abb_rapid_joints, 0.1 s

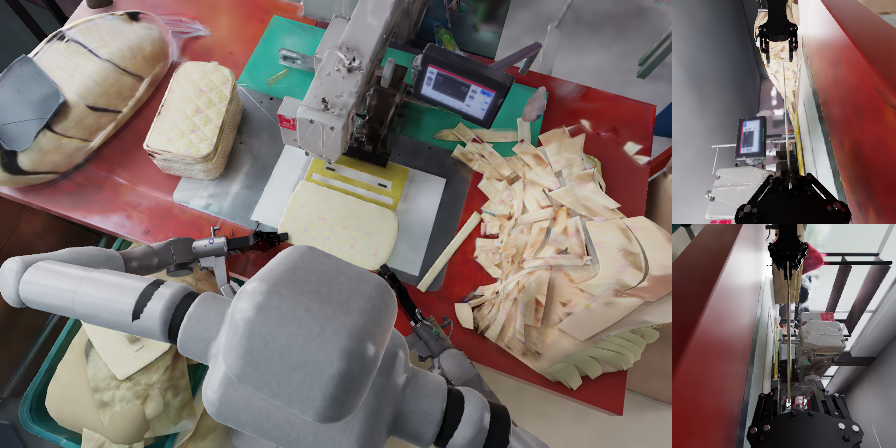R joints -31 57 -32 -116 -72 -3 -32, 258 -66 70, 61 79 0, 0 0 100, 45. L joints 24 74 36 -100 63 -15 56, 265 186 62, 50 -87 0, 1 0 -100, 3. Camera -20 -46 1050, 34 12 -93, 34 -94 0
T_ROB_R: MoveAbsJ [-31.2,56.9,-31.8,-115.8,-72.3,-2.9,-32.1], vmax, fine, tool0;
T_ROB_R: g_MoveTo 45.1;
T_ROB_L: MoveAbsJ [23.7,74.2,36.0,-100.4,62.8,-15.5,55.9], vmax, fine, tool0;
T_ROB_L: g_MoveTo 2.9;

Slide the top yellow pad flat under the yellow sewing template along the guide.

T_ROB_R: MoveAbsJ [-30.3,56.2,-32.1,-115.3,-72.4,-3.3,-31.7], vmax, fine, tool0;
T_ROB_R: g_MoveTo 36.2;
T_ROB_L: g_MoveTo 0.0;
